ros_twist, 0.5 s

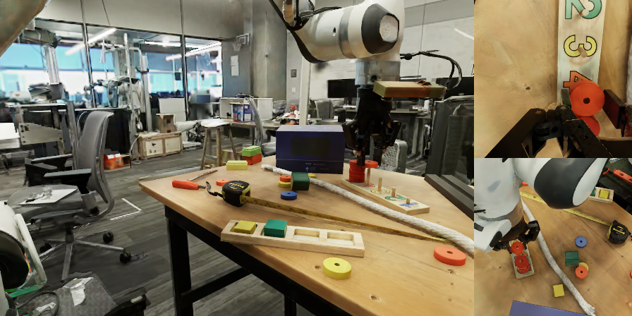R 730 25 73, 0 0 -100, -90 43 0, 36. Camera 63 -305 233, 62 75 -21, 77 -64 -2

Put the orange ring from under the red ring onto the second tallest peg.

twist: {linear: {x: -0.002, y: 0.000, z: -0.020}, angular: {x: 0.00, y: 0.00, z: 0.00}}
gripper: {position: 0.000}
